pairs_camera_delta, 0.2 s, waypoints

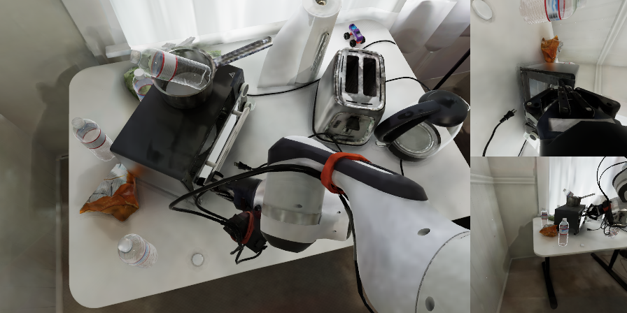R -77 62 717, -81 -14 57, -44 -51 -74, 0. Camera 856, 0 -41 -91

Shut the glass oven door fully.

position x=-12 y=-1 z=+8 rotation rx=-1.4 ry=+0.3 rz=+0.4 grip=+1
